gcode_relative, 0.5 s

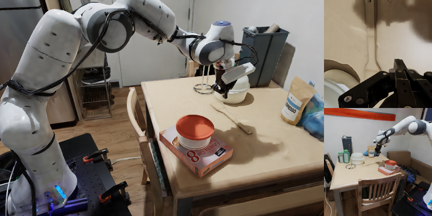R 774 -51 173, 25 -3 -97, -96 15 -25, 0. Camera 70 -615 688, 44 70 -56, 85 -53 0

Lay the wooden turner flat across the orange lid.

G91 G1 X58.3 Y8.6 Z-20.8 A-0.5 B-4.9 C0.6 S0.2
